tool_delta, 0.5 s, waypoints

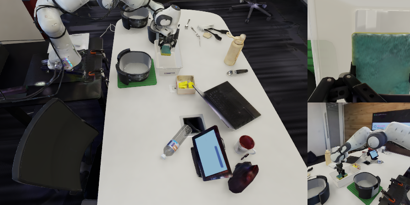R 89 1027 1188, -17 98 -5, 98 17 5, 70. Camera 1120, 0 83 55, 100 0 0

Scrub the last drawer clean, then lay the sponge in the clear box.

R511506552503505501460
